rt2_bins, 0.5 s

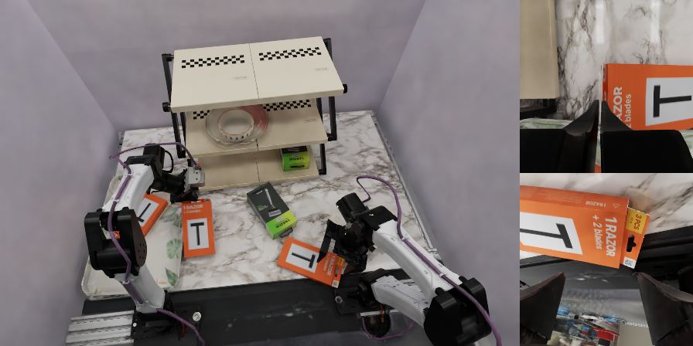R 97 -209 73, 0 25 -97, -46 -86 -22, 81. L 351 204 114, 4 -70 -71, -100 -1 -4, 2. Camera -140 20 962, 55 -4 -83, -10 -99 -2

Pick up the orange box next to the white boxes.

0 128 128 128 128 128 129 4 91 128 174 128 109 128 255
